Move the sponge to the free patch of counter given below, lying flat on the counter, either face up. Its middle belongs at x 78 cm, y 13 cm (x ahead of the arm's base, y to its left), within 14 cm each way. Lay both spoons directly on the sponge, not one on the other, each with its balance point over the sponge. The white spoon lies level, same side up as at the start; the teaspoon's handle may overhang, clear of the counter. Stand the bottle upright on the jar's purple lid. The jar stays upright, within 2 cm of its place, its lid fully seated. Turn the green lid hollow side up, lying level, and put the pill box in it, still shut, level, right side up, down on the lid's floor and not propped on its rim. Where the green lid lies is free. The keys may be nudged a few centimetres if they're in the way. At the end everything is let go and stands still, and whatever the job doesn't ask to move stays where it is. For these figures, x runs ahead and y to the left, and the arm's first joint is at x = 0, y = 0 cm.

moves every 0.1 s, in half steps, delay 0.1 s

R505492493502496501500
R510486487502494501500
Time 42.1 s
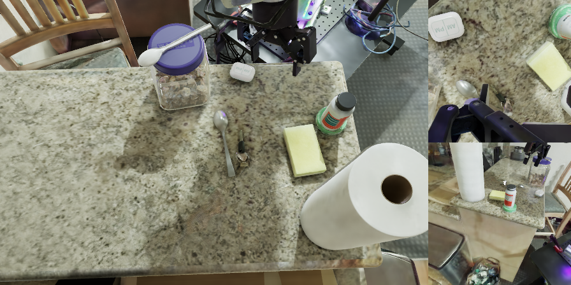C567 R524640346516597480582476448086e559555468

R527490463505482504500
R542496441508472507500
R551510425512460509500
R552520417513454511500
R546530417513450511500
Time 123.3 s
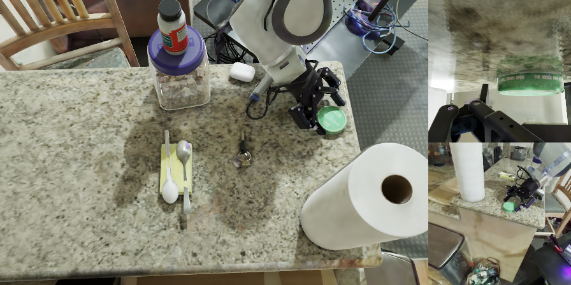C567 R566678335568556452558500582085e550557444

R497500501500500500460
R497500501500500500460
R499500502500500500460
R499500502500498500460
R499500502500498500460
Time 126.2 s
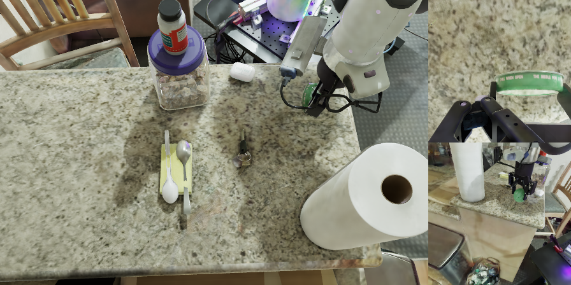C567 R551669344492600503543501590070e560556452

R471496508525504546490
R472496506522502547490
R472496506522502547490
R474498507520502549490
R476498508520502549490
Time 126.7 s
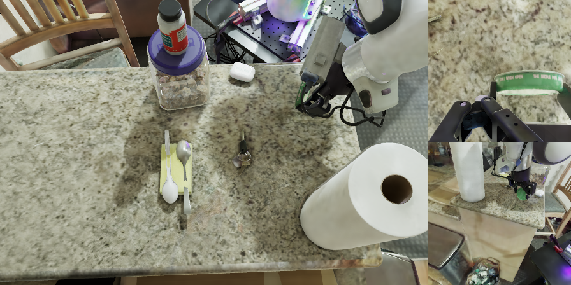C567 R545669347463591517540499592070e557557444

R478500506520502549490
R478500506519502550490
R478500506516502552490
R476502506516500552490
R476502506516500552490
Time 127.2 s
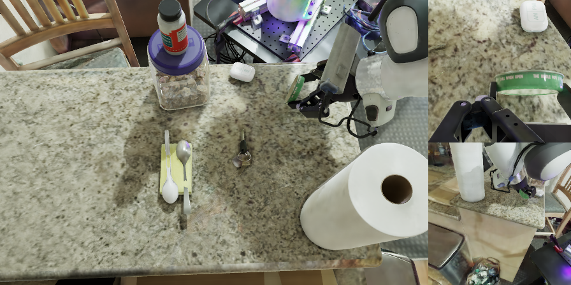C567 R539670351437573527537498593070e553561432

R476504508516500553490
R474504507514500553490
R481504503508500540490
R485506500505500536490
R486504499504502534490
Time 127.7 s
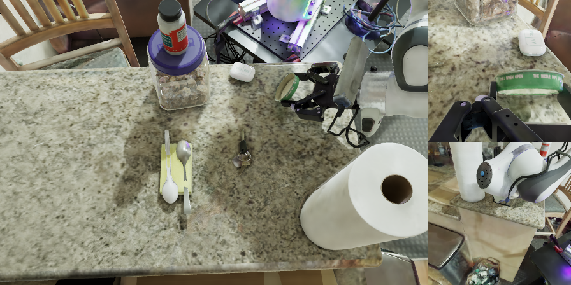C567 R535672353419550531534496594070e551567420

R485502500503500536490
R490502498501500530490
R494506498498502523490
R498506495496502516490
R498504495495502513490
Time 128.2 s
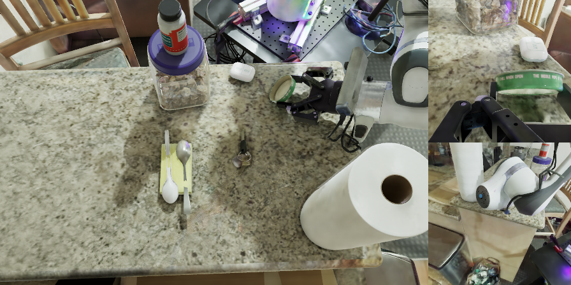C567 R533675354413538532533496594070e551572413

R498502495494502510490
R500502496494502510490
R500502496493502508490
R501502496493502508490
R501502496493502508490
R501502496493502508490
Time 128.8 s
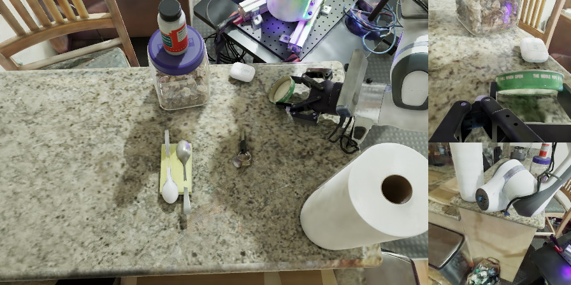C567 R532675354412536532533496594070e552573411

R501502496495502507490
R501502496
hold
hold
hold
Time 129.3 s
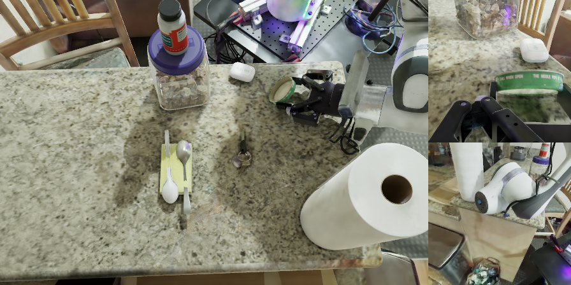C567 R532675353411534532534500594070e553574410

hold
hold
hold
R500502500501500498517
R500502500501500498517
R500502500501500498517
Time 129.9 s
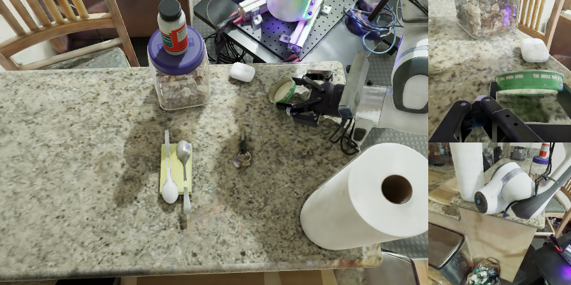C567 R532675353412534532534500594073e553574410

R500500500501500498510
R500496500
R498494499
R498494499
R497494501
R499494502
R499494504
R499494504
R497480503499500497500
R496466505498498495500
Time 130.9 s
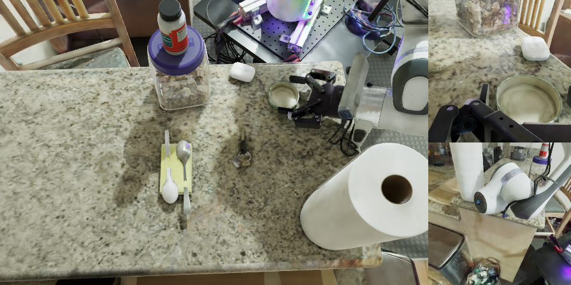C567 R533676353412534533535500594087e552574411

R483460517493498480483
R471458529490498466483
R461460545487500456486
R453460554486498454500
R453466559484498453500
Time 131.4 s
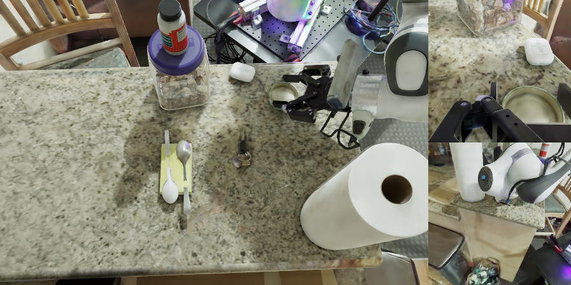C567 R529671353419550530535500594069e552566422

R457472560483496455500
R459478559483496455500
R460482557483496455500
R461486556483498455500
R461488556482498454500
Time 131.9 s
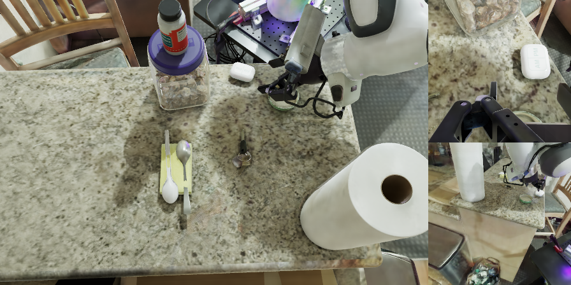C567 R521666359439576523535500594069e557557447

R462492554482498454500
R463496550485496457500
R472500543488496465500
R481508538490496470500
R490518531492498476500
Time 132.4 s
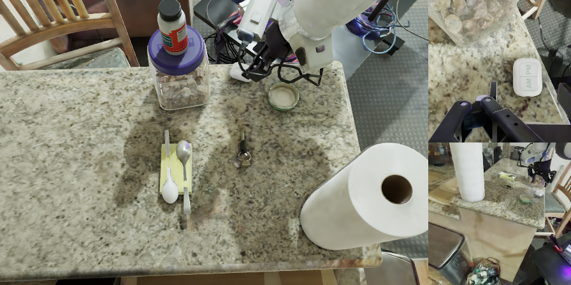C567 R513663365460591514534501594069e562555463

R494522526494498478500
R495524524495498481500
R499520519498498484500
R503522514500498489500
R506524511500498494500
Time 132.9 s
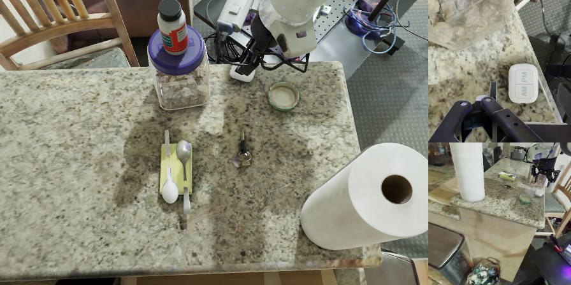C567 R510665368470595510534501594069e563555467

R510530508
R510528508
R510522508
R508518507
R507516505
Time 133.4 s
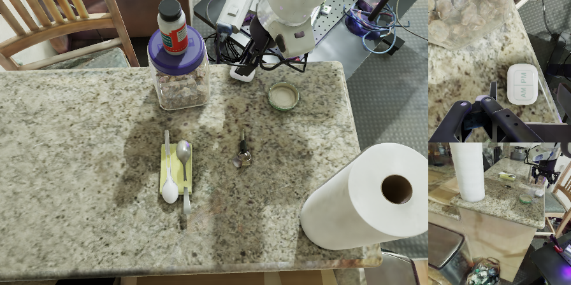C567 R510667369471595509534502594069e562555467

R507516505
R507516505
R507514505
R506510502
R504506500
R503504497
